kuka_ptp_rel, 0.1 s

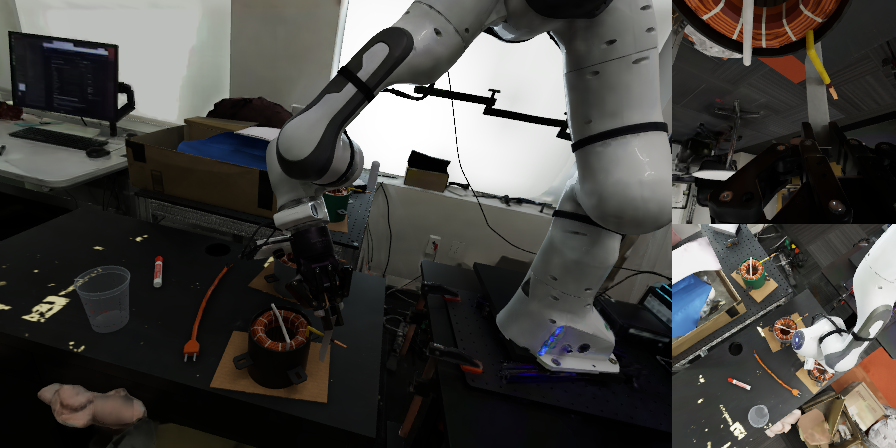R joints -18 27 20 -126 26 118 -153, 411 138 170, -47 51 -73, -72 -69 -2, 19. Camera 406 577 572, 6 -90 -44, -98 -14 16

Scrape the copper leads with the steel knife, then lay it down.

PTP_REL {A1 -0.46, A2 -0.09, A3 0.00, A4 -0.15, A5 -0.17, A6 -0.21, A7 -0.26}
GRIP(0.0)
